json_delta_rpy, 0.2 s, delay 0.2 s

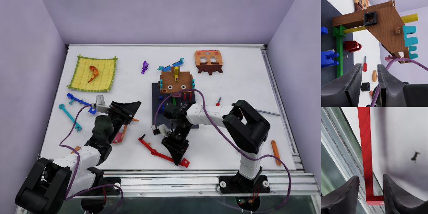R 95 -28 29, -55 37 -75, 64 -39 -66, 26. L 292 136 162, 91 -40 -7, -5 -29 96, 19. Camera -164 54 954, 49 -2 -87, -2 -100 1

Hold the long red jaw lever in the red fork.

{"right": {"position": {"x": -0.5, "y": 0.6, "z": 0.0}, "grip": 0.28}, "left": {"grip": 0.23}}
